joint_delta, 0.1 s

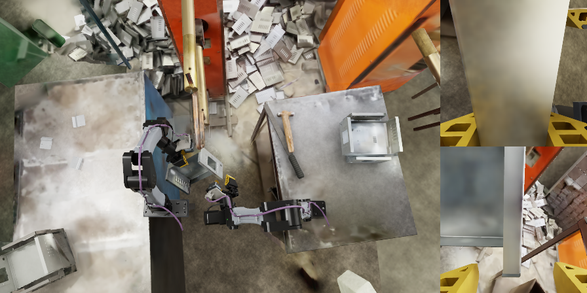R joints 95 114 57 -19 70 41, 125 48 60, 93 17 -33, 33 -79 52, 56. L joints -1 108 65 -77 36 88, 215 211 61, -41 -58 -70, -86 -1 52, 34. Camera 23 -6 1257, 21 5 -98, 0 -100 -5

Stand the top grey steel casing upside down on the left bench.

R496384484370430562501 L500500500500502500466
